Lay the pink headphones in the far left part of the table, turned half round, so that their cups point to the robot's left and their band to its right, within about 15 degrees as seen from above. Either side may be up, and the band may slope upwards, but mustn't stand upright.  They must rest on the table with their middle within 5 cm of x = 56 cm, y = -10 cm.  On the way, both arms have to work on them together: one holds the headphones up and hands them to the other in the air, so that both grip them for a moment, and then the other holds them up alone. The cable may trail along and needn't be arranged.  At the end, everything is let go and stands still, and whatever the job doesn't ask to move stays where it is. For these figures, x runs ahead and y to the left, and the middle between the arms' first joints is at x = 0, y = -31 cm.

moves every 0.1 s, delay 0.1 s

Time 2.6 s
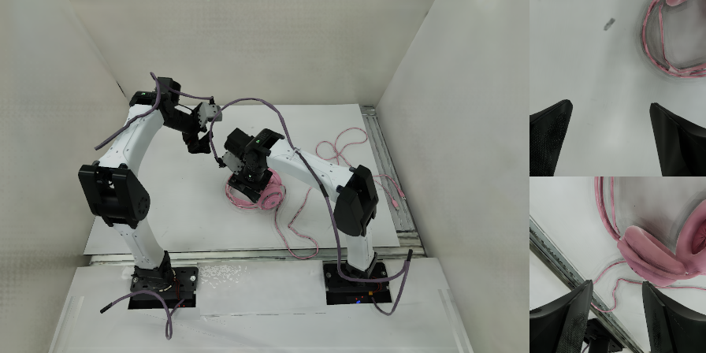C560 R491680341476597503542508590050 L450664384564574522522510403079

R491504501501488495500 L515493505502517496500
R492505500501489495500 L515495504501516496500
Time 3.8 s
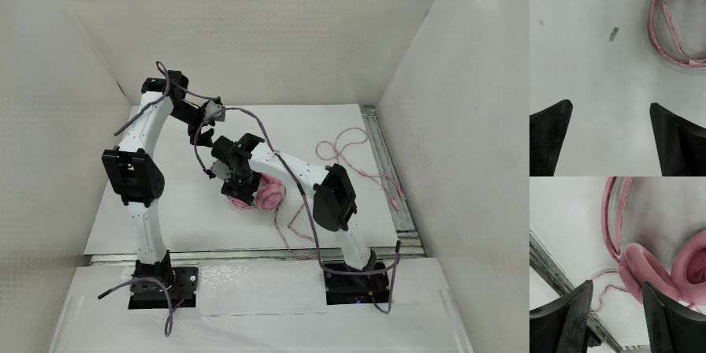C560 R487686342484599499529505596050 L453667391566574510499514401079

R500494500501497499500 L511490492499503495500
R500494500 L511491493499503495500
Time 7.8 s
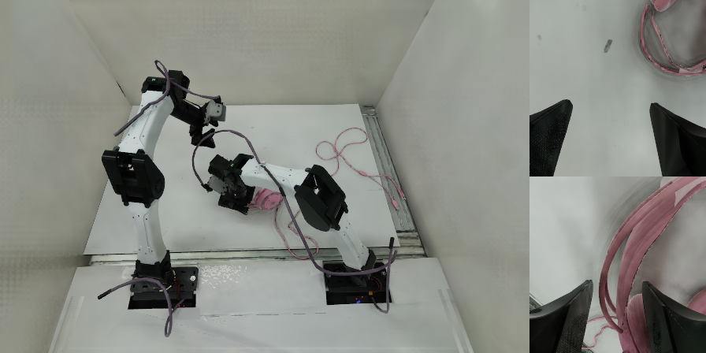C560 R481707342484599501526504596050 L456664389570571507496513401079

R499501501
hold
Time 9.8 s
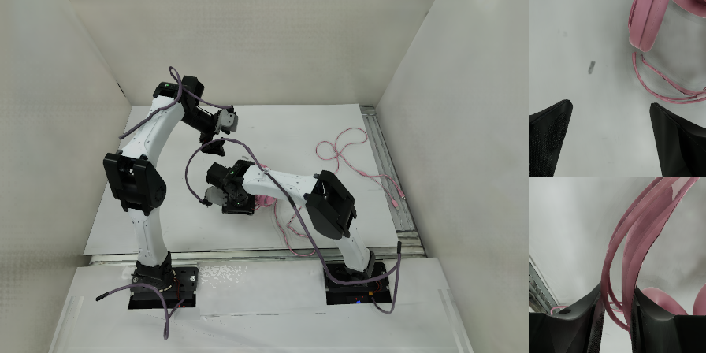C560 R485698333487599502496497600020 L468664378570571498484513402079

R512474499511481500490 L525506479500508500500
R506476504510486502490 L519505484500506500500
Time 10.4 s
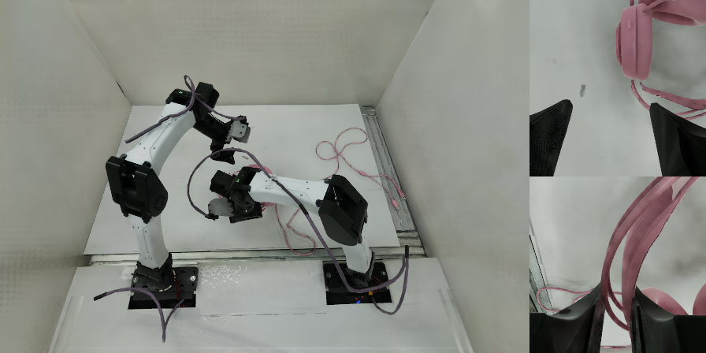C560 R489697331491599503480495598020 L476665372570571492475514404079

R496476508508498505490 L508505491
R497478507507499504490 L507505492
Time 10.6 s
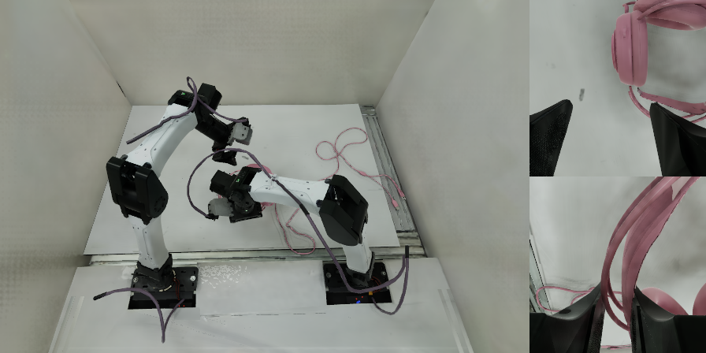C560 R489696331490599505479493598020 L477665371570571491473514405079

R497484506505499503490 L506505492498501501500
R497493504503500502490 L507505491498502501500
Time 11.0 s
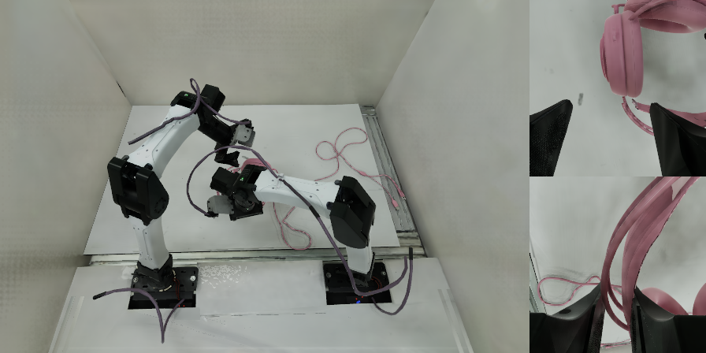C560 R489691333487599510478487597020 L479665369570571490471514405079

R497501501 L502505494
R497501501 L501505496
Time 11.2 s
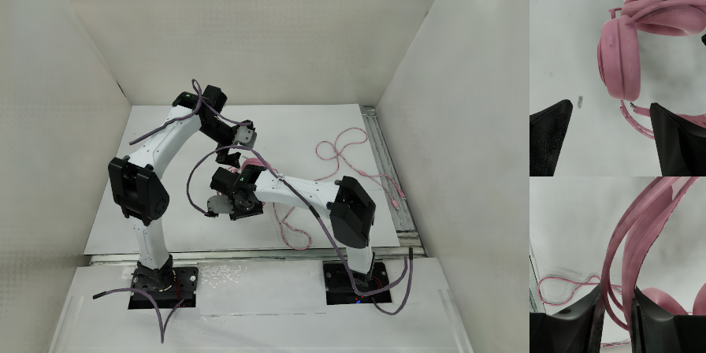C560 R489691333487599510478487597020 L480665368569571489470514406079

R497501501 L500505497
R498501501 L500505497
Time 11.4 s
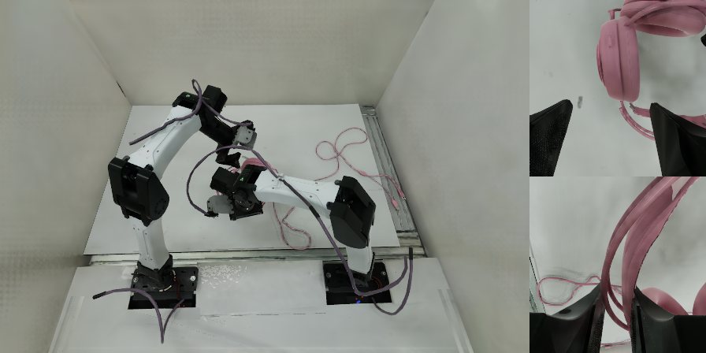C560 R489691333486599510478487597020 L480665368569571489470515406079

R498501500 L500505497
L500505497
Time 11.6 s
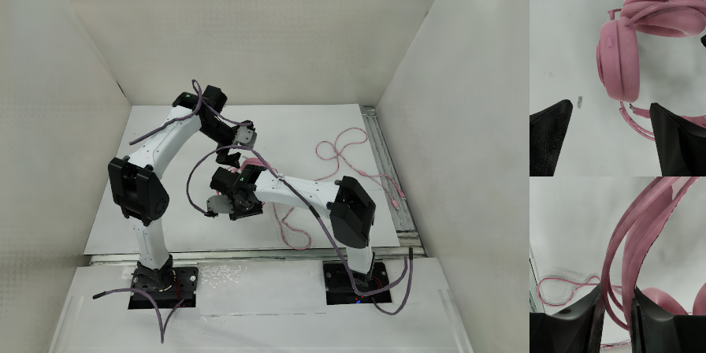C560 R489691333486598510478487597020 L480665368569571489471514405079

L501503498
L501502499
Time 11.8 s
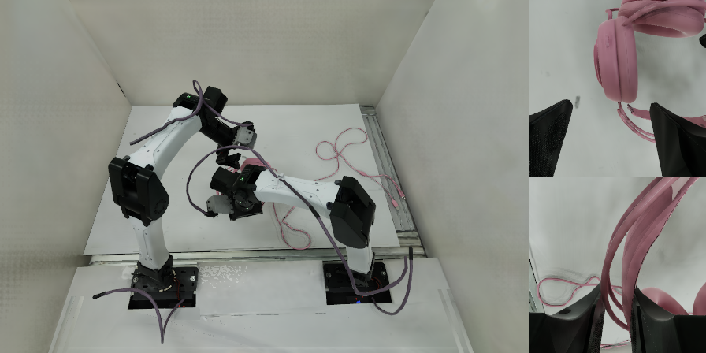C560 R489691333486598510478487597020 L480666368569571488471513405079

L501500499
hold
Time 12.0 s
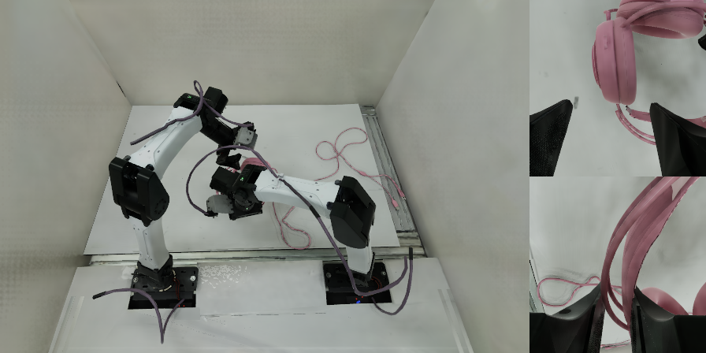C560 R488690333486598511478486597020 L480666367569571488471512405079

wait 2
R500502500
L501506500498497500500
L503512500496494501500
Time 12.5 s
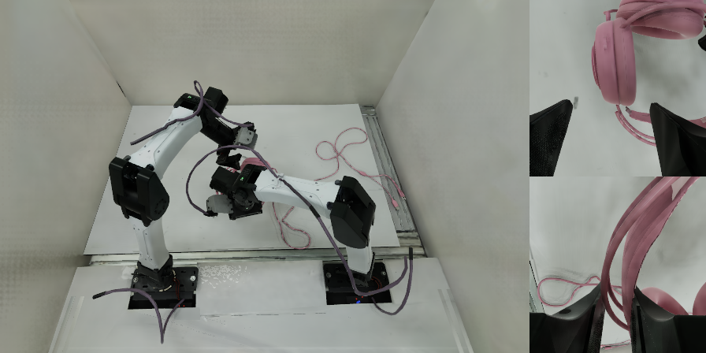C560 R488690333485598511478486597020 L480666367569571488471512405079

R500502499 L508519499496493501500
R500502499 L512520501497493500500
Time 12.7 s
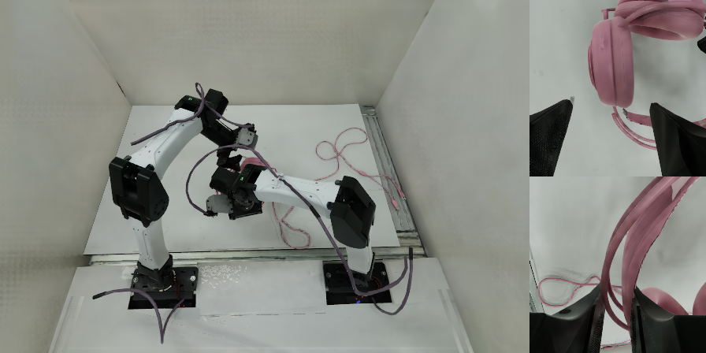C560 R488690333485598511478486597020 L481669366568572488474509404079

R500502499 L511514502499494500500
R501502499 L512509505500496499500
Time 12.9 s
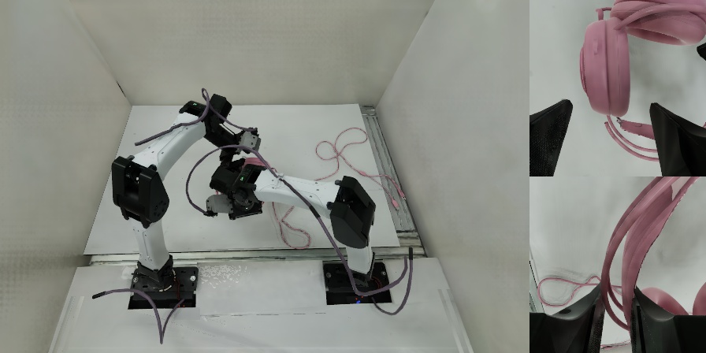C560 R488690333486598511478486597020 L482673365568572488476506403079

L511506506502497499500
L511507505
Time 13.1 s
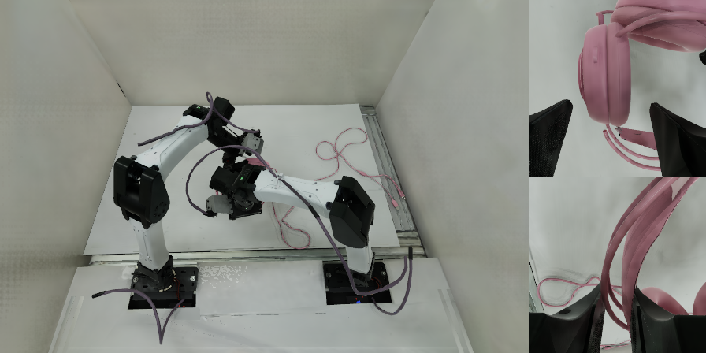C560 R488691333486598511478486597020 L484674366569572489478506403079

L510509503
L509507503
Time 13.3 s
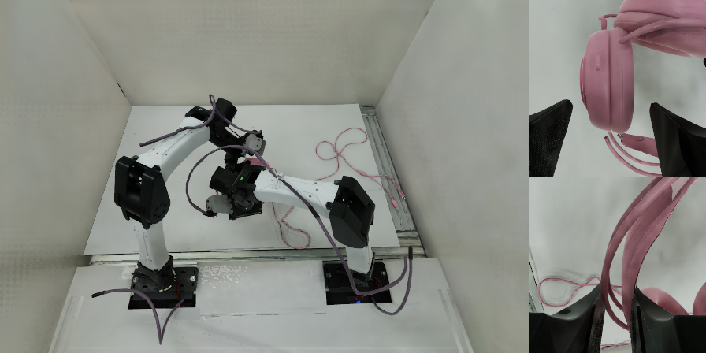C560 R488691333486598511478487597020 L485675365569572489478506403079

L508506504
L507507504
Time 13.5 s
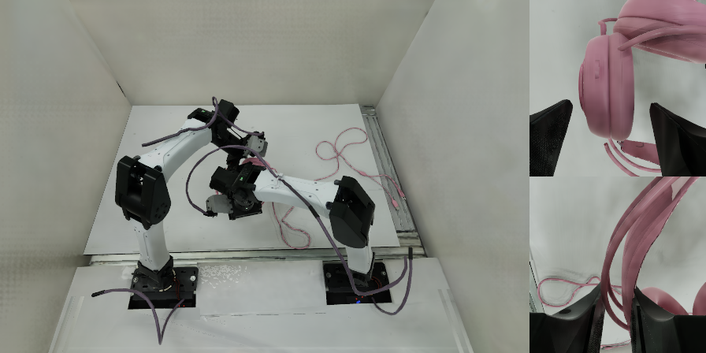C560 R488691333486598511478487597020 L487676365569572490478507403079

L507508503
L505506503
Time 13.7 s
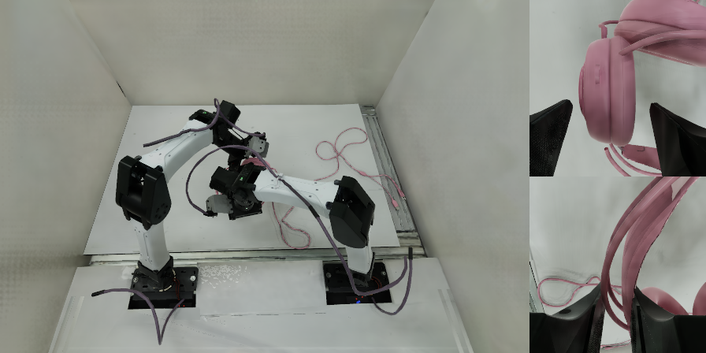C560 R488691333486598511478487597020 L488677365569572490479507403079

L503506503
L502504504
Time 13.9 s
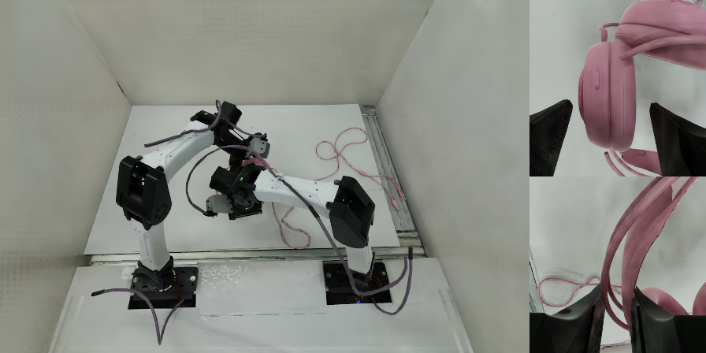C560 R488691333486598511478487597020 L488678365569572490479507403079

L501503504
L501503503
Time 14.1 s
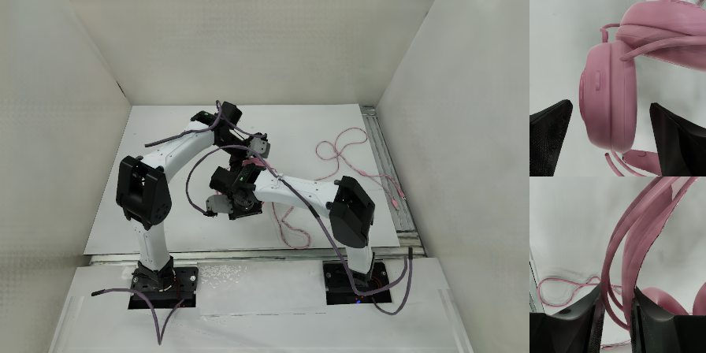C560 R488691333486598511478487597020 L488678366569572491479508403079

L501503503
L501503503
L501503502
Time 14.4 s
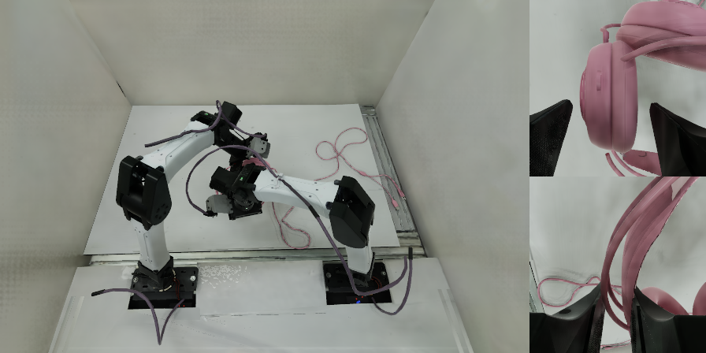C560 R488691333486598511478487597020 L489678366569572491479508403079

L501503502
L500503501
L500503501
L500503501
L500503501
L500503501
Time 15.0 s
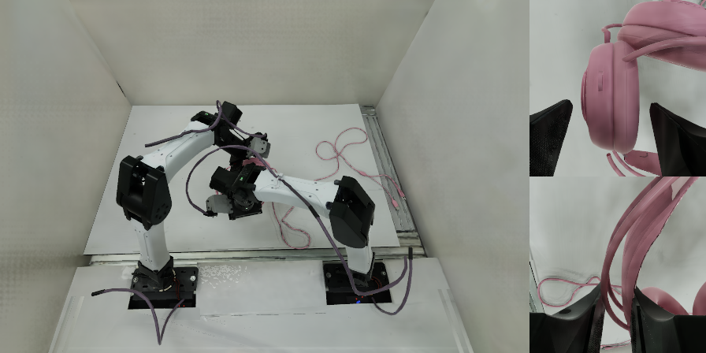C560 R488691333486598511478487597020 L489678366569572491479508403079

hold
hold
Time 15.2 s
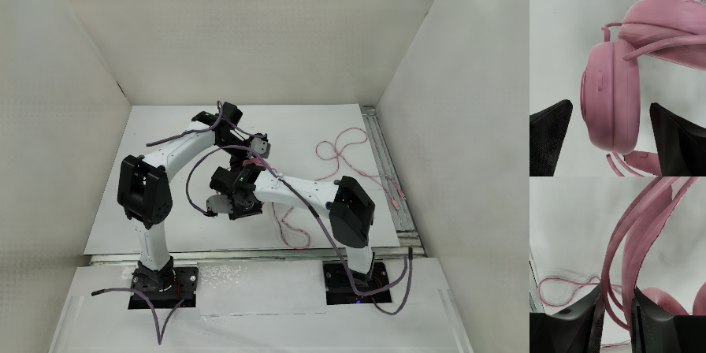C560 R488691333486598510478487597020 L489679366569572491479507403079

hold
hold
L500499500500500500460
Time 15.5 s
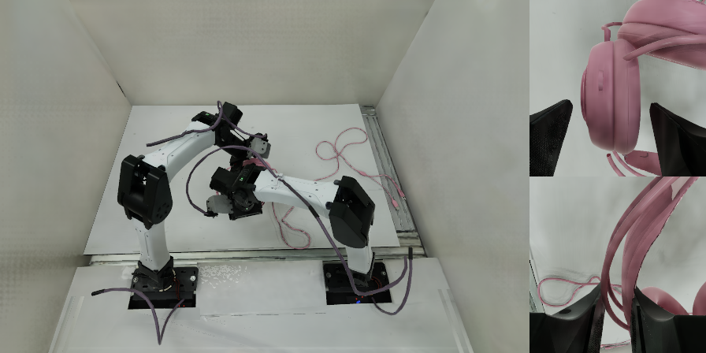C560 R488691333486598510478487597020 L489679366569572491479507403079

L500499500500500500460
L500499500500500500460
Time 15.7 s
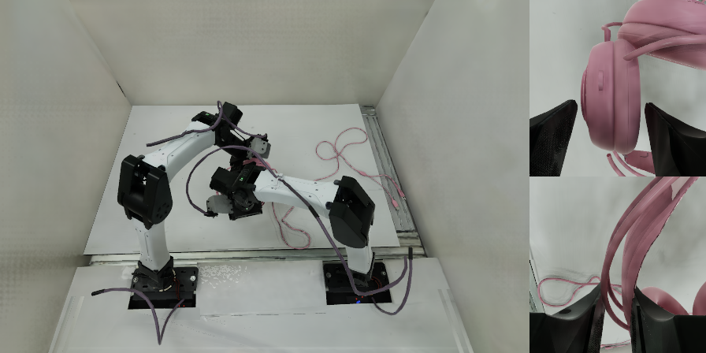C560 R488691333486599510478487597020 L489679366569572491479508403058

L500499499499500500460
L500499499499500500460
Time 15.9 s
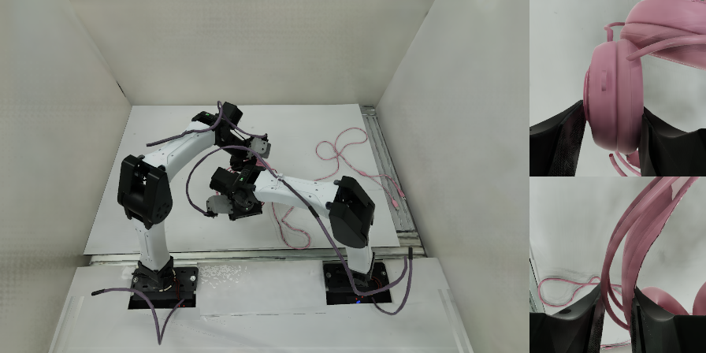C560 R488691333486599510478487597020 L489679367569572491479508403045

L500499499499500500460
L500499499499500500460
